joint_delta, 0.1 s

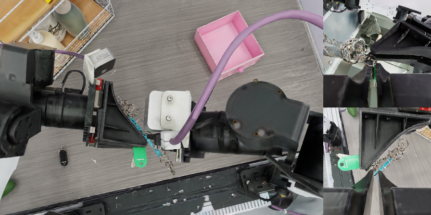R joints 53 71 83 -38 -18 -8, 175 13 358, 25 87 -42, 96 -28 -1, 10. L joints -25 86 89 -66 70 -39, 172 40 357, -27 -91 -31, 10 -35 93, 4. Camera 141 5 764, 18 -4 -98, -22 -98 0

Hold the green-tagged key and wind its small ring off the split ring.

R508507500503498501499 L501503499497515510496
